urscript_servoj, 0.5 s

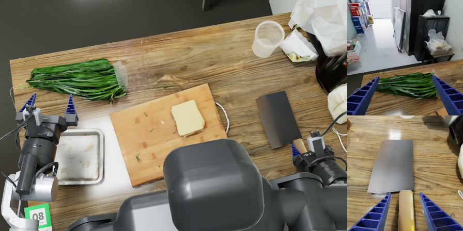R joints 19 -85 56 -111 78 38 54, 183 -408 48, 73 8 -68, 12 -99 2, 58. L joints 18 50 4 -120 46 14 86, 435 323 246, 93 -25 -26, -24 -97 4, 103. Camera 41 47 1444, 22 -4 -97, -20 -98 0
servoj([0.3399, -1.4808, 0.9781, -1.9356, 1.3685, 0.6619, 0.9463]) # right
rq_move(112) # right
servoj([0.3204, 0.8685, 0.0751, -2.1023, 0.7963, 0.2384, 1.4985]) # left
rq_move(0) # left

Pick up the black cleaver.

servoj([0.3101, -1.4052, 0.9880, -1.8502, 1.3955, 0.6372, 0.9485]) # right
rq_move(141) # right
